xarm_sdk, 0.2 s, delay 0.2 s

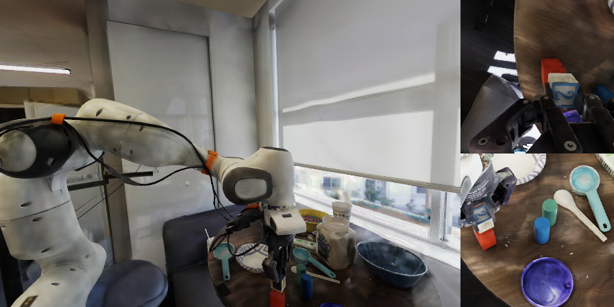R 480 -175 93, 1 1 -100, 89 45 2, 29. Camera 183 -532 471, 44 90 -9, 90 -44 -5
arm.set_servo_cartesian([480.3, -175.1, 93.3, 179.1, -0.2, 116.6])
arm.set_gripper_position(277)

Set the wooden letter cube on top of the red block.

arm.set_servo_cartesian([476.5, -176.9, 94.0, 179.7, -0.1, 116.6])
arm.set_gripper_position(0)
